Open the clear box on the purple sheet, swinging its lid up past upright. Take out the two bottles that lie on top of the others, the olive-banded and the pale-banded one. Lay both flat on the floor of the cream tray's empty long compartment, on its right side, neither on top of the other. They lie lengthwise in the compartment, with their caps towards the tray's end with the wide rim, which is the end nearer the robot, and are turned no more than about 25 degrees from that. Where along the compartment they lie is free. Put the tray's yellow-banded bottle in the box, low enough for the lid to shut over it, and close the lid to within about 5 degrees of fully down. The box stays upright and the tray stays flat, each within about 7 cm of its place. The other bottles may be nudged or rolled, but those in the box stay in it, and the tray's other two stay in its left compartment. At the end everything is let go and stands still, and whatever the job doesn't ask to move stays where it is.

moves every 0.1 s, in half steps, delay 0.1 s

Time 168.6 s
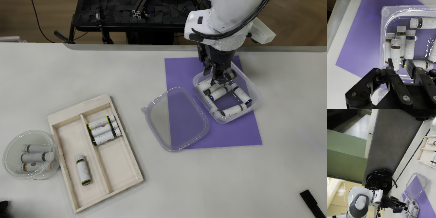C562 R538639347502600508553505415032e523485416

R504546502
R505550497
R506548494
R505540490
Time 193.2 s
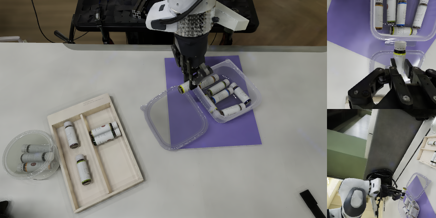C562 R523628335509599487552484416022e510481422

R555468543509506511490
R557468544510506512490
R568468546512504511490
R555468536509504511490
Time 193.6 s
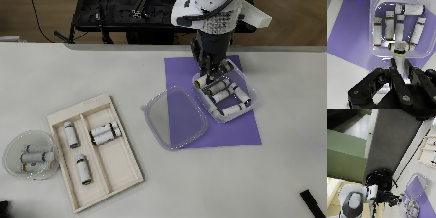C562 R535628340507599492554490416022e513481423

R545484528509504511490
R529498522508506512490
R522510519509506511490
R520516516508506509490
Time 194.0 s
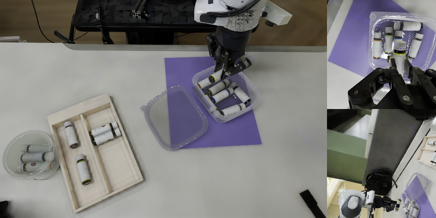C562 R543628343504600495555494417022e515481423

R519520511510506508490
R509512506509506506490
R499510503506508506490
R492508498503508505490
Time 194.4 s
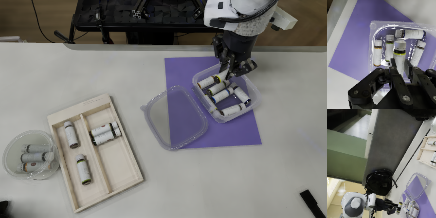C562 R547632346502600499556498417022e516482419

R487508499503508505490
R490508499501508504490
R493508497501508504490
R495508496499508503490
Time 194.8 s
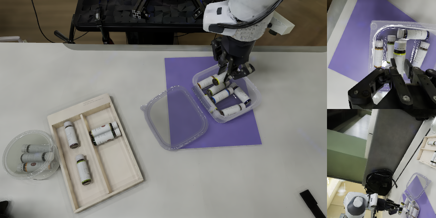C562 R547635346501600501556500417022e515484417

R497504495499508503490
R497498495499508503490
R494492494498508504490
R494490494498508504490
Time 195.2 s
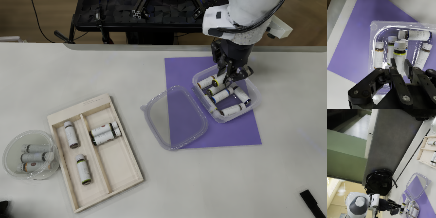C562 R547637346501600501556500417022e515485415

R494488494497508502490
R494488494497506502490
R495488496497506502490
R494488499
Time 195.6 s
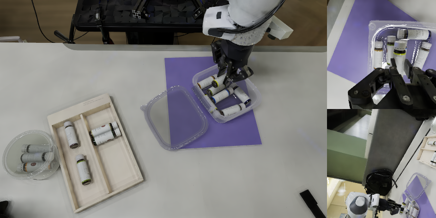C562 R547637345501600501554500416022e515485414

R496490501
R495490503
R495490503
R495490503
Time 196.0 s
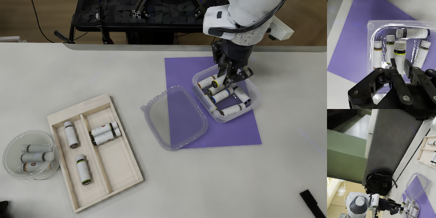C562 R547637345501600500553500415022e515485415

R496494505
R495496508
R495500510
R497502509
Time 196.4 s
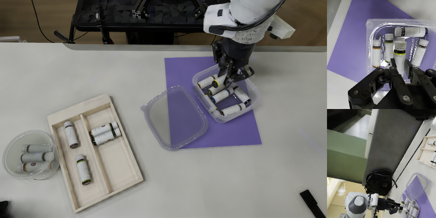C562 R547636344500600499553499415022e516484415

R497502507
hold
hold
hold
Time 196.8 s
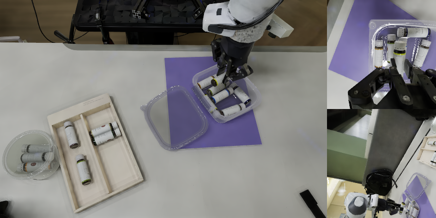C562 R546636346500600500553500415022e516484416

hold
R502514496498498504490
R504530495495498508490
R507544493493496512490
R513558491493496512490
R516566492496498505490
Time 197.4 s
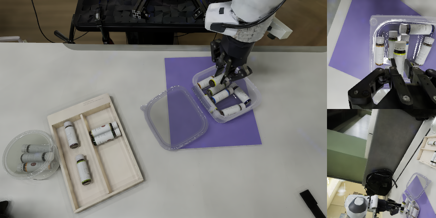C562 R545637345493600496554500416022e517484415

R515570490
R512558485
R510546482
R510534479
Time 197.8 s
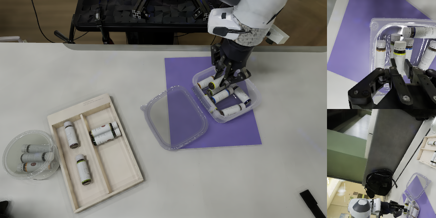C562 R545643347491599495555501416022e520487412

R511526481
R513524484502498496514
R512524485502498496510
R511524488502498496510
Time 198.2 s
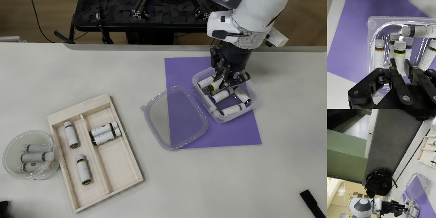C562 R546644345491599495554500416026e520488410

R509522492
R505516497
R500508500
hold
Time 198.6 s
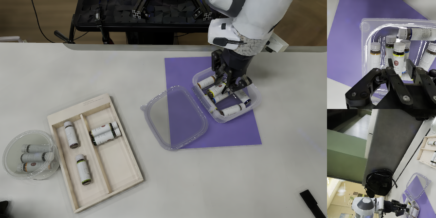C562 R547647344493600496555500416032e520490407

R496492501
R496490501
R494492502
R495492503
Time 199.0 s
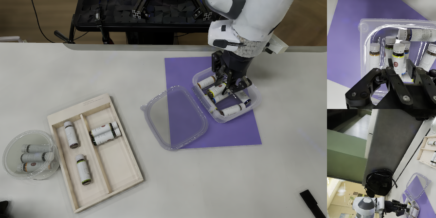C562 R547648344493600496555500416032e520491406

R495492503
R499470506
R502448506
R503424508506486498500
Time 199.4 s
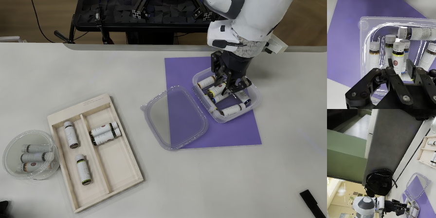C562 R547647343493600496555500417032e519490406

R499408513513472498500
R491408504519462500468
R483416489521458499468
R481442467522456497470
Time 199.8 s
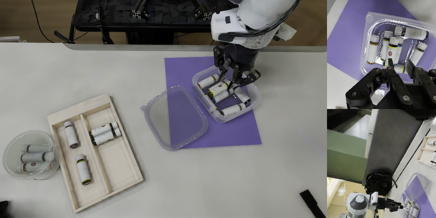C562 R548635342495600499568502427023e516486413

R482466447524456496486
R484490436526456495500
R491508427528456491500
R498524425531458489500
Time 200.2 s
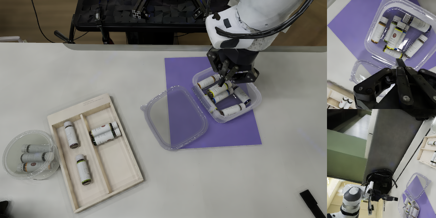C562 R541627334493600506584509446000e514485414

R501532421531458489500
R501532418531456489500
R498532417529456490500
R495528415528454491500
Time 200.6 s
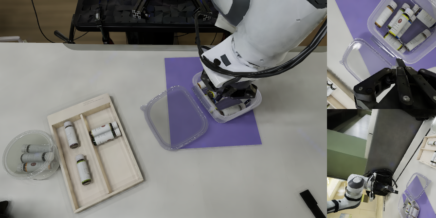C562 R538628323493598516594512469000e510492404

R492526415529454493500
R489526414529454493500
R491526413527454494500
R492530412527454494500
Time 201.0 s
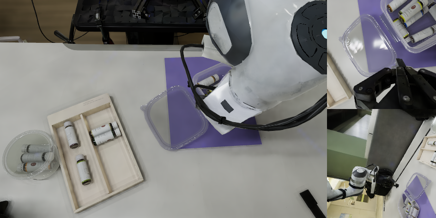C562 R533629312491596525599511494000e508502393

R498530413527454494500
R499544422527452494500
R499560429526452495500
R501582454527452497500
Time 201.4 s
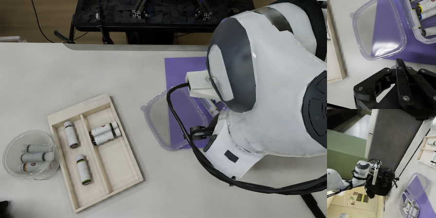C562 R530629301487594532598508517000e507514384

R504594476527454497500
R511578491521466499500
R509568503514478500500
R508554512511484502500
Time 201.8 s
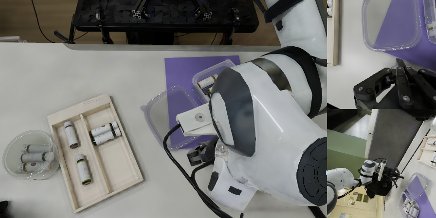C562 R528641296481590538591502541000e510530376

R504544517509488503500
R504538517508488502500
R507532514507492503500
R509532513507494503500
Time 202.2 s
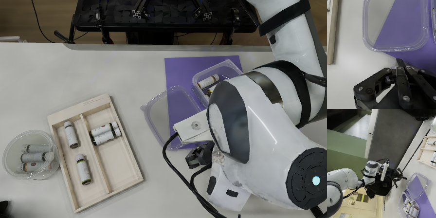C562 R527645297480589540589500545000e511534375

R510532515504496502500
R508532516504496502500
R507534517504496502500
R507536517
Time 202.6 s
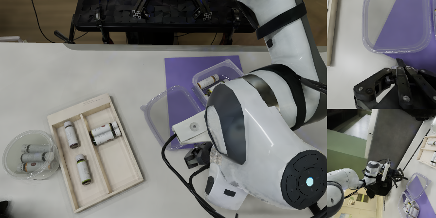C562 R526647298479589541589499546000e511535375

R507536517
R510532515
R512526514e516504499
R510522512
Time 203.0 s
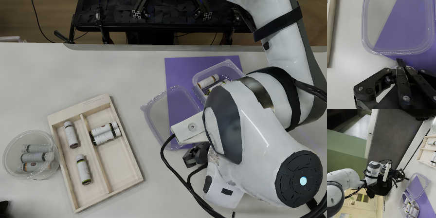C562 R525649299479589541589499546000e511535375

R512520511
R516518513
R519516514
R518514512
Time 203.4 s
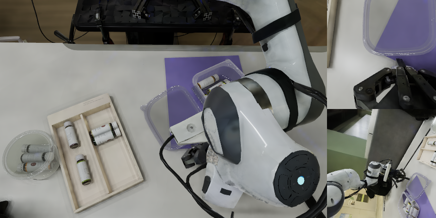C562 R525651299478589541588500547000e511535375

R515510509
R508506505
hold
hold
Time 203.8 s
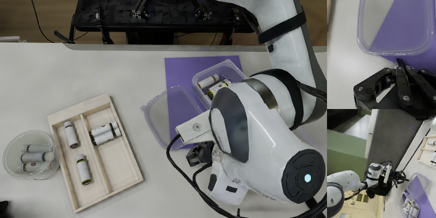C562 R527652301477588542588500548000e513535375

hold
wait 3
R495500508
R490502518
R487496528
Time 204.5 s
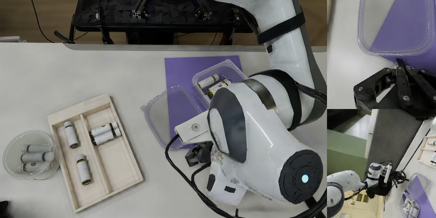C562 R526652301477588542588500547000e513535375

R484486534
R486464533
R488444532
R488428529
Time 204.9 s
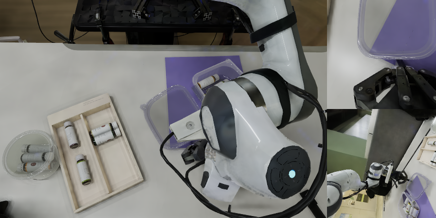C562 R525653303479588542588499547000e511533375

R490418525
R493410526
R495406529
R500394533
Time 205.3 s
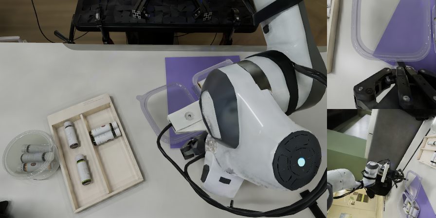C562 R524644303479589540588499547000e510526378

R507386536
R520380542
R528376546
R544388553
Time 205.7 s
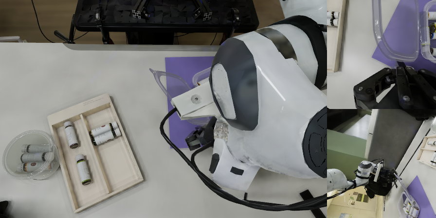C562 R526630304480589540588499547000e510518381

R557398558e527424549
R567426566498500504500e526422555
R574446569492500503500
R557466561491502504500
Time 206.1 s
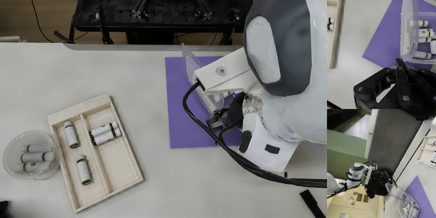C562 R536618309482590540587496548000e512510386

R557486561484504501500
R555500562477504498500
R544504557479504497500
R543516565478504495500
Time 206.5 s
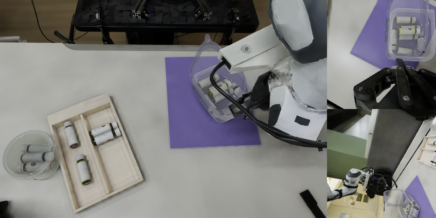C562 R547617314484593533587497549000e514503392

R541526566476506492500
R529524560478506495500
R518512567477506494540
R510498570473504491540
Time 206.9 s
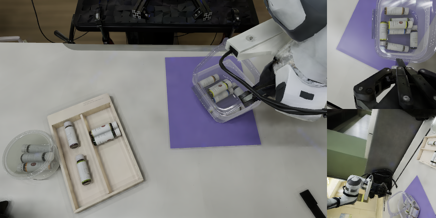C562 R555623320490597523587498549001e515496398

R484450568469504489540
R457408569466506489540
R442396562465504490532
R437400553464502492520
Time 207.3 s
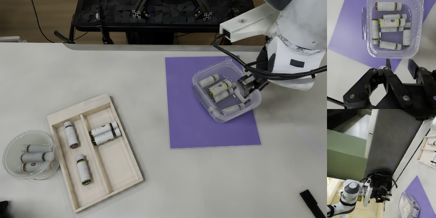C562 R557619326501600509588495547047e514488409

R450434547473500499507
R467464541483498504500
R484486530492498505500
R494496520
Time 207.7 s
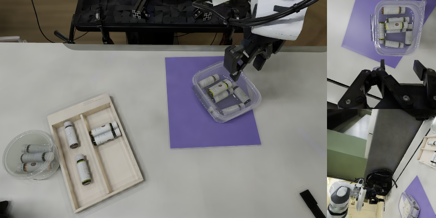C562 R550609330504600497588498547060e516480426

R496498512
R497498509
R497496509
R497494507
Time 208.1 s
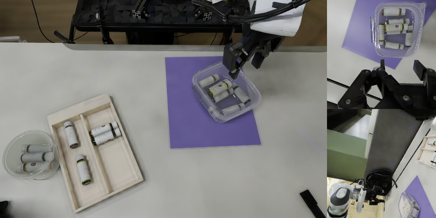C562 R550610331503600496588499547060e517479428

R497492507
R498492504
R497496502
R498498501
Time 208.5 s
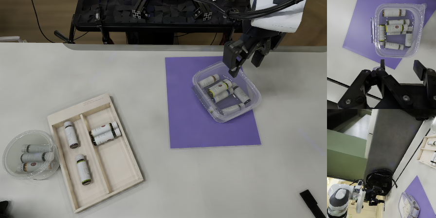C562 R550609332502600495588500548060e517479429

hold
hold
hold
hold
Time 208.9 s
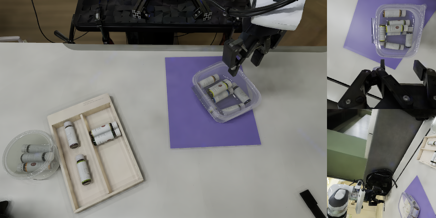C562 R550609332502600495588501548060e517478430

hold
hold
hold
hold
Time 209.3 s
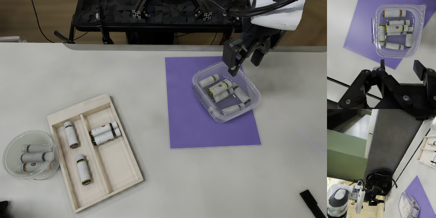C562 R550609332502600495588501548060e517478430

hold
hold
hold
hold
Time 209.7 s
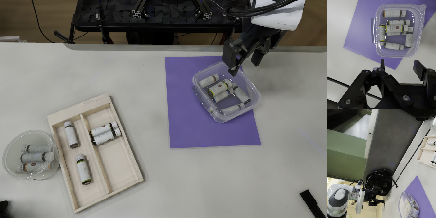C562 R550609332502600495588501548060e517478430

hold
hold
hold
hold
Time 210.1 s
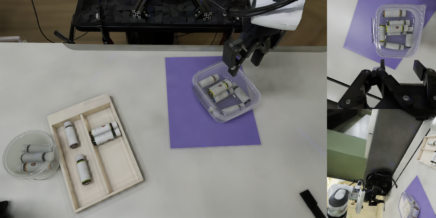C562 R550609332502600495588501548060e517478430

done
